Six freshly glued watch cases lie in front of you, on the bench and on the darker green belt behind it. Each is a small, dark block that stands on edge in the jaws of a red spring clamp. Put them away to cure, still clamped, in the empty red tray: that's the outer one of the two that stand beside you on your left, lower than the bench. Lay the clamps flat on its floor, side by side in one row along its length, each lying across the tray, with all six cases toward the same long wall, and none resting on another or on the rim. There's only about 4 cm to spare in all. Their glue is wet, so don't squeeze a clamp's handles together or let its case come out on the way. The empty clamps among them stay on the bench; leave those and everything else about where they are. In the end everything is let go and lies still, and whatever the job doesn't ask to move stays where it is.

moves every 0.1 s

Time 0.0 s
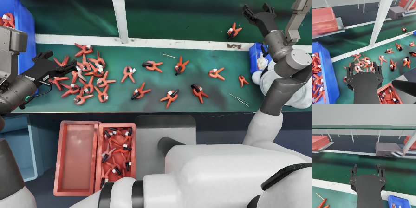C581 R605624358484526595599500516073e618650228 L440629302528560575594499465073e437609176

L510508496499501500469
L521517492498503499469
L526523491496505499480
L525523492495506499495
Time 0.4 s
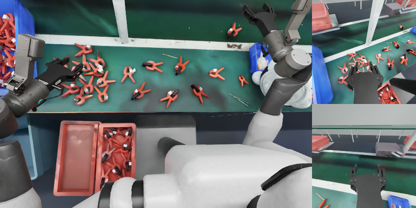C581 R605624358484526595599500516073e618650228 L447634299532561572592497462043e438609174

L526523493494508499500
L526524494493510499500
L526524493491511499500
L525524492490512500500
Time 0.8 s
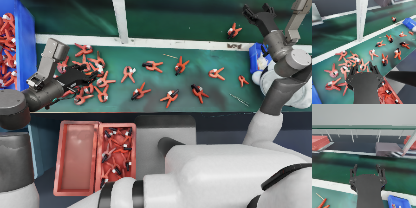C581 R605624358484526595599500516073e618650228 L459644297543568559585491448042e434605178

L525522490490512501500
L525521489490511502500
L525520486490511504500
L526520484490511505500
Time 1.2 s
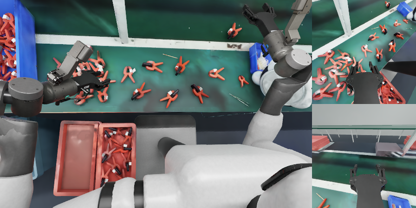C581 R605624358484526595599500516073e618650228 L469652292548577541577486437042e429599185

L526518483489510506500
L525517482489509507500
L525515480489509508500
L524514479489509509500
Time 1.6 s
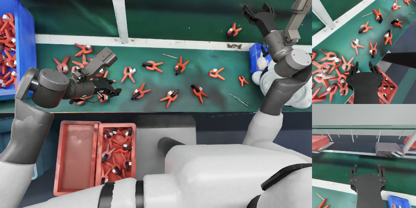C581 R605624358484526595599500516073e618650228 L479659284543587522570483431042e425593194

L515508487494506506500
L513506489495504506500
L513508487494504507500
L514507487494505507500
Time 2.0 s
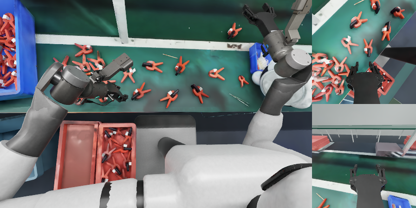C581 R605624358484526595599500516073e618650228 L484662279535593512567484428042e423588203

L509505491496503505500
L506504493497503505500
L506504493496503505500
L506504494496503504500
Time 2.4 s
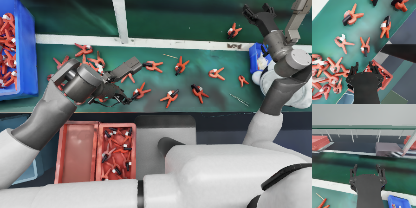C581 R605624358484526595599500516073e618650228 L487664277530595506566484426042e422583210

L504504495497502503500
L503504495498501503500
L503504495498501503500
L503503494497502503500
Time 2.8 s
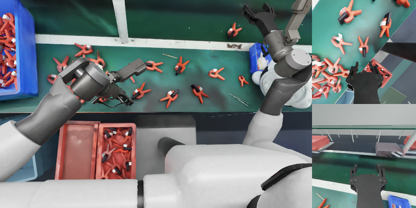C581 R605624358484526595599500516073e618650228 L489665275526597502565485426042e422579215

L503503494497502503500
L502503496
L501502498
hold
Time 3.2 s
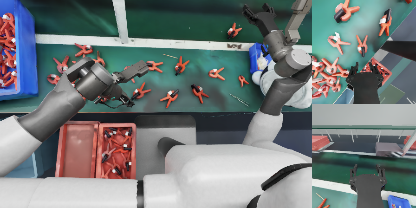C581 R605624358484526595599500516073e618650228 L489666274523597500564485425042e422577218

hold
hold
L502509500
L504516501
L503517499
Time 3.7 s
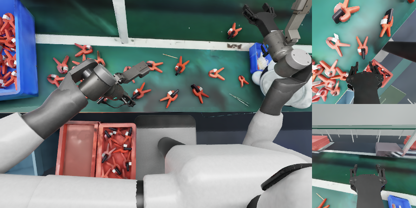C581 R605624358484526595599500516073e618650228 L491669275524597501564485425042e423576221

L502514499
L502512499e503492513
L501510499e503492512
L500508500
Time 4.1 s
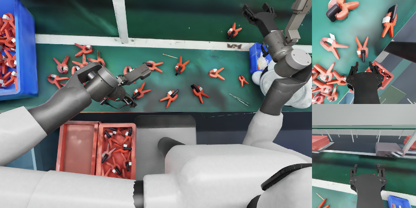C581 R605624358484526595599500516073e618650228 L492674274524597500564484425042e424573226

L500506500
L500506499
L500506500
L501506499
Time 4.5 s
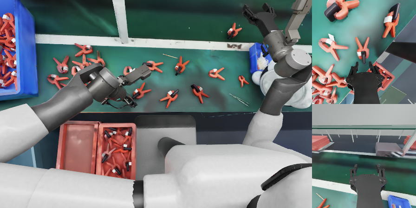C581 R605624358484526595599500516073e618650228 L492676275524597500564485425042e425573228

L501505499
L500503499500501501460
L499501500500501501460
L500501500500500500473
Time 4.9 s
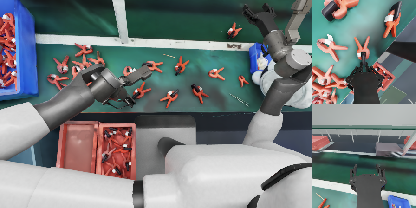C581 R605624358484526595599500516073e618650228 L492677274523597500564485424011e425572229

L500500500500500500491
L500500500500500500491
L500500500500500500491
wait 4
L500493500
L500485500
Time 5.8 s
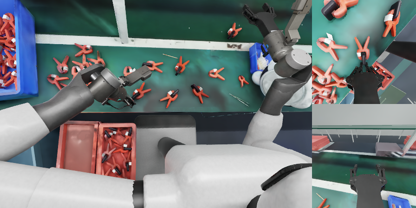C581 R605624358484526595599500516073e618650228 L492676274523597499564485425011e425572228

L492479499497506503491
L483477498493512506491
L475481497493512505491
L471487494494512503491
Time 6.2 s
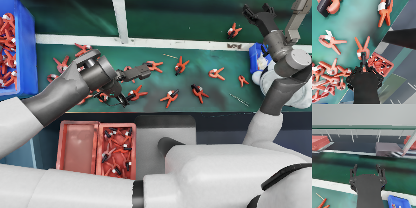C581 R605624358484526595599500516073e618650228 L486668272516598488553481418010e425568228

L470492489495511499491e499487485
L470494487495510497491e498491480
L471496485496508496491
L474498485497507495491
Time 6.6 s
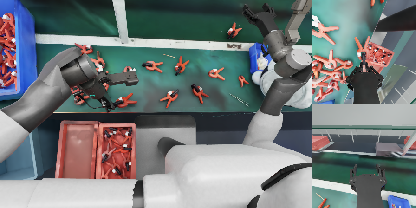C581 R605624358484526595599500516073e618650228 L472666265517596477537472411010e424565220

L477499484498506493491
L476500485499505493491e505476486
L474502482500505494491e508467491
L471504479500505495491
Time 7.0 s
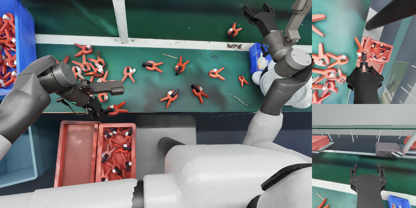C581 R605624358484526595599500516073e618650228 L464666258524593474526468409010e425559214

L474505476499505493491
L474506476500504493491
L475507475501503494491
L476507474501503494491
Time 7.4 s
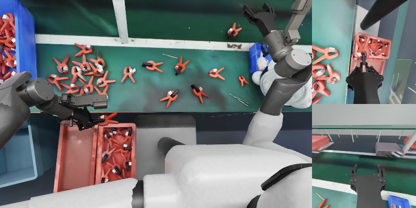C581 R605624358484526595599500516073e618650228 L454669247534590473514467407010e428551210

L476508473501503494491
L476509474501503495491e500500491
L478510473502502495491e499502491
L481510474503502495491
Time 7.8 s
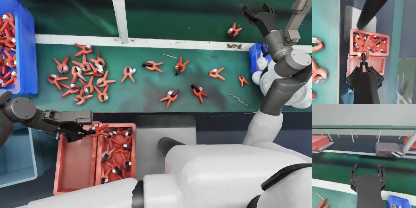C581 R605624358484526595599500516073e618650228 L445673236540588474506469405010e429550208

L480511472502502496491
L480511473502502496491
L480512472502501497491
L481512471503501497491
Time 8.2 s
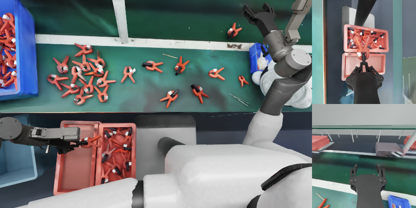C581 R605624358484526595599500516073e618650228 L437678226544587477501473404010e428551207

L482512470503501497491
L483513470502501498491
L483513471502501499491
L484513472503501499491
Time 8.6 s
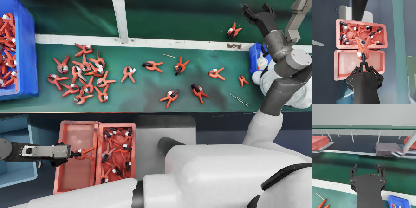C581 R605624358484526595599500516073e618650228 L430683214546586480498478402010e427554207

L484513471503501500491
L484513471503500501491
L485513471504500501491
L486514471504501501491
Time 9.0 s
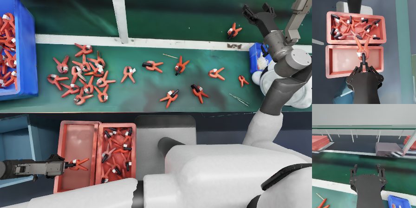C581 R605624358484526595599500516073e618650228 L425688204545588484497483401010e426557206

L486514471503500502491
L486514472503500503491
L486514471503500504491
L486515471504500505491
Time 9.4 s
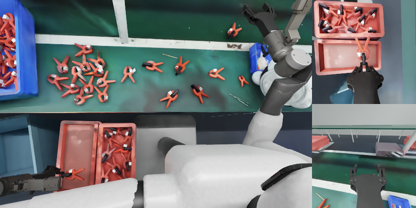C581 R605624358484526595599500516073e618650228 L418695192540591490497490401010e424563206

L486515470503501506491
L487515470503500506491
L493509482502500503491
L494507482501500504491
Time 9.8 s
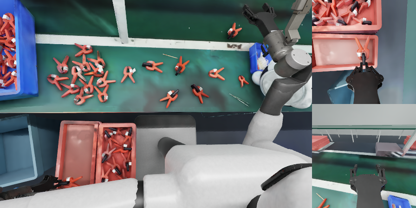C581 R605624358484526595599500516073e618650228 L413700183533594494497495400010e423567206

L492510483502500506491
L494509479501500505491
L497505487
L497504488500501503491
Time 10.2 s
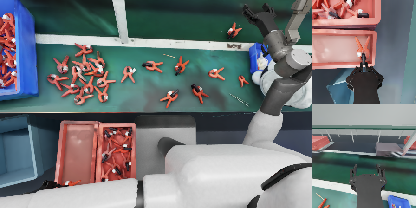C581 R605624358484526595599500516073e618650228 L410703177527596497498497400010e423570207

L496506491501501504491
L498506490501500504491
L499505492501499503491
L500503493500500502491
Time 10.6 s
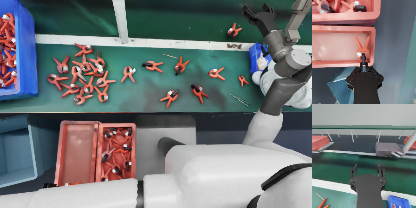C581 R605624358484526595599500516073e618650228 L409705175522598499497499400010e423572207

L499503494500500502491
L499503495501500502491
L499503494501500502491
L499503494500499502491
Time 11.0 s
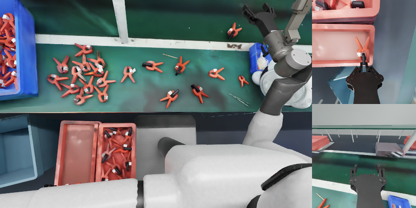C581 R605624358484526595599500516073e618650228 L408706173519598500497500400010e422573207

L500502496
L500501498
hold
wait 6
L499506503500502500491
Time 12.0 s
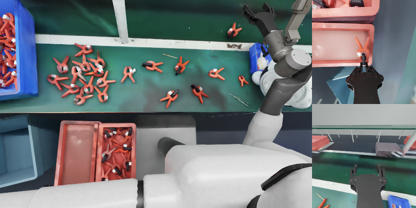C581 R605624358484526595599500516073e618650228 L408707172517598499498500400010e422575207

L498513507500504500491
L498517510501505500491
L498517512501504500491
L499510508
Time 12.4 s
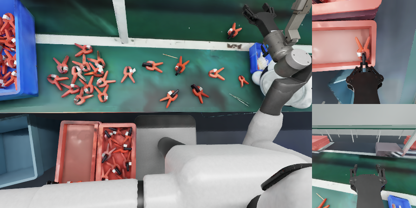C581 R605624358484526595599500516073e618650228 L407712174517598498493500400010e422579208

L500509505
L500511502
L501509501
L500506500
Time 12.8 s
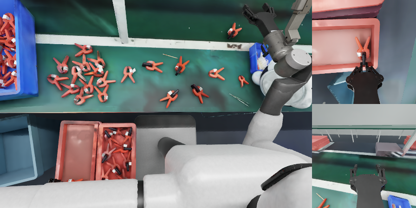C581 R605624358484526595599500516073e618650228 L408716176518598499492500400010e422582208

L499506500
L500506500
L500506499
L499506500
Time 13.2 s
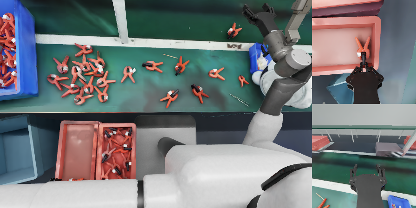C581 R605624358484526595599500516073e618650228 L407719176517598499492500400010e422585209

L500504500
L500503500
L500503500
L500502500
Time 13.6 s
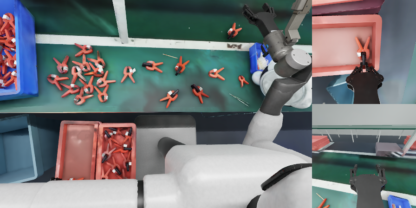C581 R605624358484526595599500516073e618650228 L407720176517598499492500400010e422587209

hold
L500500500500500500517
L500500500500500500517
L500500500500500500513
